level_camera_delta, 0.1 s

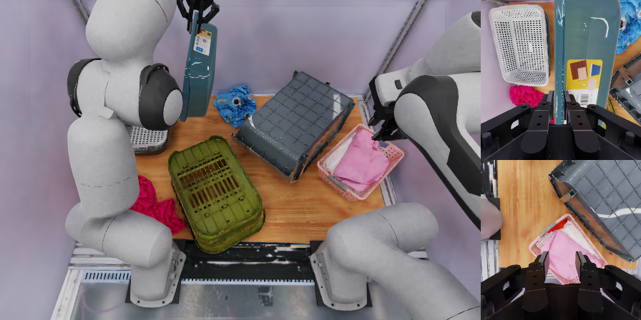R 346 549 412, -5 98 17, -6 -17 98, 34. L -147 478 747, -29 94 -15, 96 29 -1, 11. Camera 953, -1 86 50, 100 1 0

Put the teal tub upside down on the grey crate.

R500500500500500500499 L521493496502503467489
